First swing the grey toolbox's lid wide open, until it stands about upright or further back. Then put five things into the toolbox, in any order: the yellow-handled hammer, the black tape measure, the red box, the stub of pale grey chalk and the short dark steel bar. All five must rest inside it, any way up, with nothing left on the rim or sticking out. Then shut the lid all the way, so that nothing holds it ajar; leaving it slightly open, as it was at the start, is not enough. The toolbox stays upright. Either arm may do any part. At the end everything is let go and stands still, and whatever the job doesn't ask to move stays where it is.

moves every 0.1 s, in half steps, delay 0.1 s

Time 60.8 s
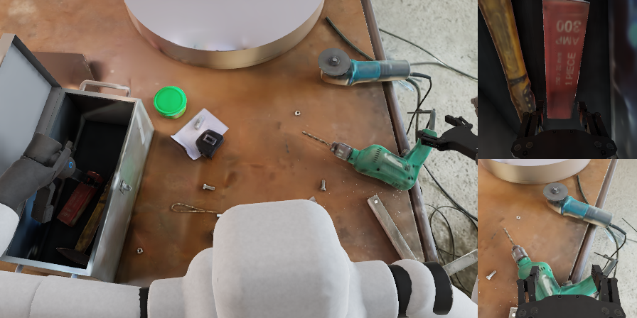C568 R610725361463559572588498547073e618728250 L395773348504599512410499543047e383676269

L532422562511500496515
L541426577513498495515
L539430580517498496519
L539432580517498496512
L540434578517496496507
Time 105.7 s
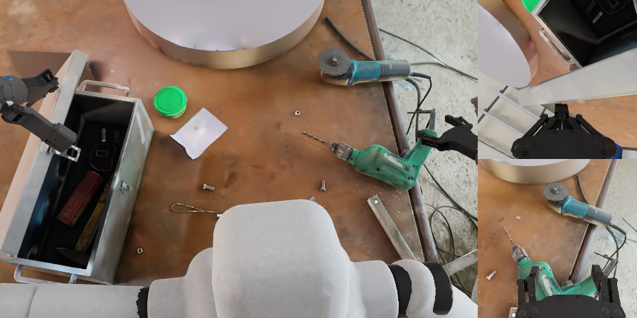C568 R610725361463559572588498547073e618728250 L402697373509581558423542453000e383668261

L528520495499504497500
L528522495499506497500
L527522494
L525524493499504497500
L527524494
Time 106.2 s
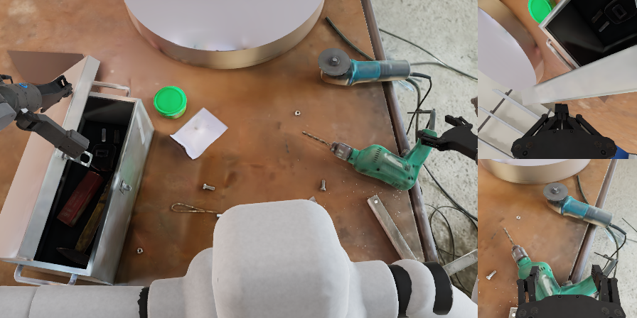C568 R610725361463559572588498547073e618728250 L408702372512581558422544455000e382670260

L525526493499504497500
L525524493
L522526494499504497500
L522528494
L523528492499504497500
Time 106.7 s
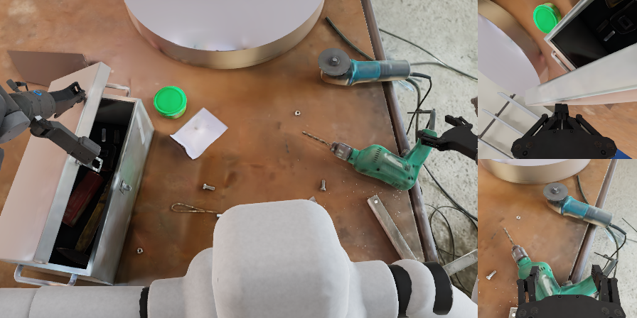C568 R610725361463559572588498547073e618728250 L413706371515580558422545457000e382672259

L523528492
L520528494499504497500
L519530495
L518530495499504497500
L518530493499504497500
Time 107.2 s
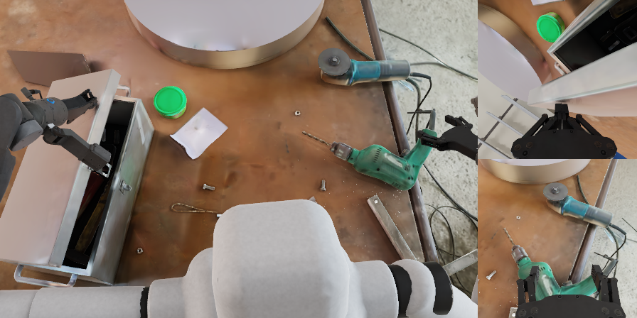C568 R610725361463559572588498547073e618728250 L418712370519579558421547460000e382674258

L518530493499504497500
L518532495499504497500
L516532494499504497500
L516530494
L513532495499502497500
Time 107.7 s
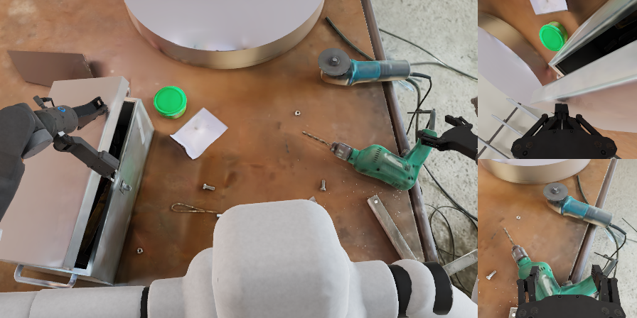C568 R610725361463559572588498547073e618728250 L422718370522578558421549463000e382676257

L513532495500504496500
L513534495
L513532495499504497500
L511534494
L509534493499504497500
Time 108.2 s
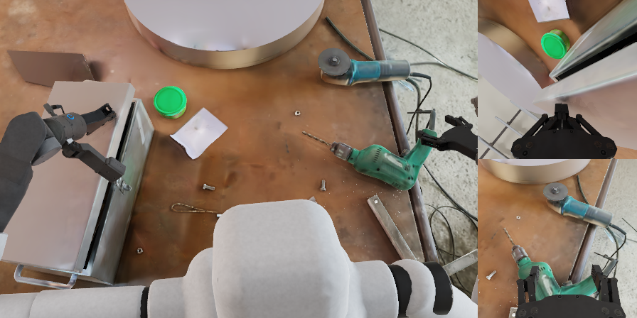C568 R610725361463559572588498547073e618728250 L425725369525577558422552466000e382678256

L509536493
L509534493499504497500
L509534495
L507534494499504497500
L504524495
